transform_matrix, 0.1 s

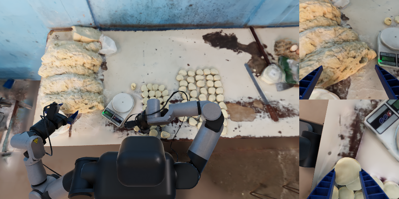R 250 5 77, -9 32 -94, 97 25 0, 43. L 338 409 186, 74 -31 -60, -39 -92 -1, 102. Camera 67 -46 1144, 33 -2 -95, -1 -100 2
right matrix: -0.239 0.967 -0.087 0.250 0.911 0.255 0.325 0.005 0.336 -0.002 -0.942 0.077; gripper: 0.043
left matrix: 0.551 -0.394 0.736 0.338 -0.246 -0.919 -0.307 0.409 0.797 -0.012 -0.604 0.186; gripper: 0.102

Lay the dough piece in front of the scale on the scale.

right matrix: -0.213 0.973 -0.085 0.279 0.923 0.229 0.310 0.019 0.321 -0.013 -0.947 0.073; gripper: 0.040
